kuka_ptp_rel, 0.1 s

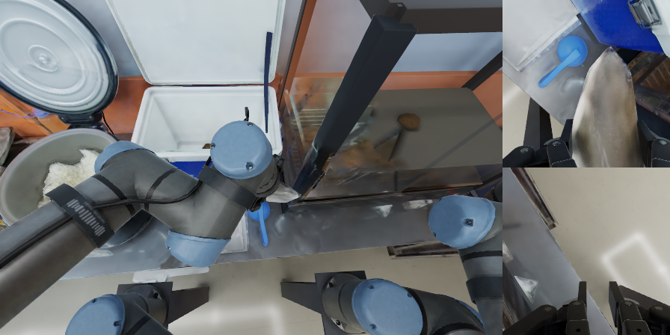R joints -105 -52 -135 -89 71 105, 140 -570 384, -17 -30 -94, -87 50 0, 22. L joints -124 -76 -122 -55 86 -89, 281 -70 424, 20 -23 -95, 78 -55 30, 54. Camera 71 -1 942, 47 -5 -88, -5 -100 3

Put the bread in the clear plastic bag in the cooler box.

R: GRIP(22.3)
L: PTP_REL {A1 3.82, A2 -2.44, A3 5.43, A4 -4.43, A5 2.24, A6 -0.94}
L: GRIP(53.0)
